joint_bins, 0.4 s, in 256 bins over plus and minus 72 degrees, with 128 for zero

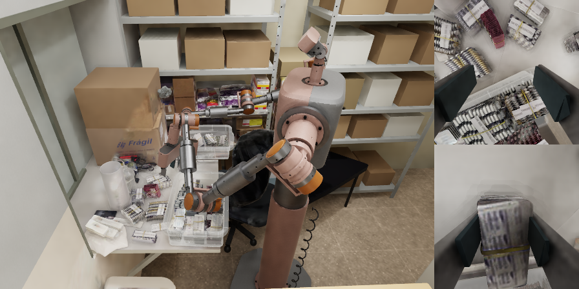R joints 161 -105 -126 -18 38 80 -86, 595 -29 33, 5 19 -98, 94 33 11, 40. L joints -130 -89 139 -97 -21 111 -48, 545 186 184, 26 -3 -97, -11 -99 0, 60. Camera -23 995 981, 31 -77 -56, -93 -37 0

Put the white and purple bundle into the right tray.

126 129 129 107 127 142 143 118 128 128 128 128 128 128 128 199
